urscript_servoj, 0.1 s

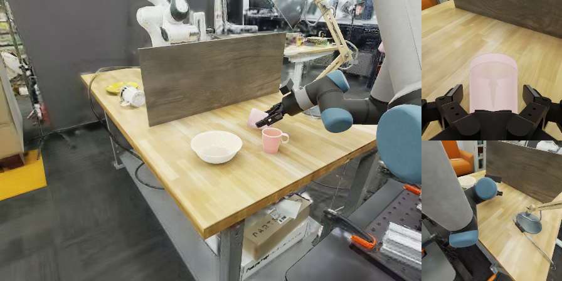R joints -219 -41 123 -198 -42 -57, 620 -88 35, 70 40 -59, 50 -87 0, 85. Camera 26 574 441, 71 -51 -49, -59 -81 -2
servoj([-3.8170, -0.7194, 2.1455, -3.4528, -0.7282, -0.9895])
rq_move(0)

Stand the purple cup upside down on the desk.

servoj([-3.8162, -0.7219, 2.1455, -3.4483, -0.7316, -0.9904])
rq_move(12)
